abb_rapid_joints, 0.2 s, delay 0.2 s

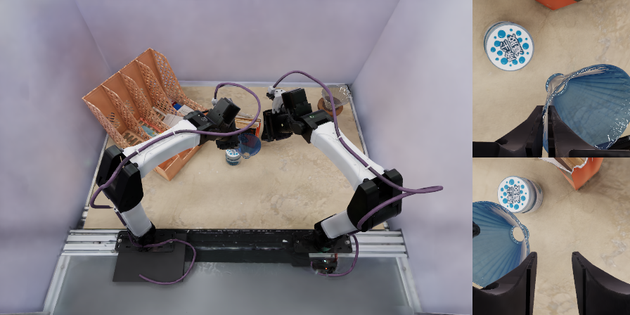R joints 24 84 73 -38 -11 8, 328 -114 203, 50 44 -74, 42 -88 -23, 33. L joints -44 98 84 -41 -5 -49, 303 -3 176, 46 -34 -82, 1 -92 38, 5. Camera -187 4 955, 49 -1 -87, 0 -100 1
T_ROB_R: MoveAbsJ [24.4,84.0,73.0,-37.7,-10.9,8.1], vmax, fine, tool0;
T_ROB_R: g_MoveTo 32.9;
T_ROB_L: MoveAbsJ [-43.9,98.2,84.0,-40.7,-4.6,-48.9], vmax, fine, tool0;
T_ROB_L: g_MoveTo 4.8;

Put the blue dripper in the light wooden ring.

T_ROB_R: MoveAbsJ [25.1,86.6,79.6,-44.4,-13.0,17.6], vmax, fine, tool0;
T_ROB_R: g_MoveTo 33.0;
T_ROB_L: g_MoveTo 0.0;
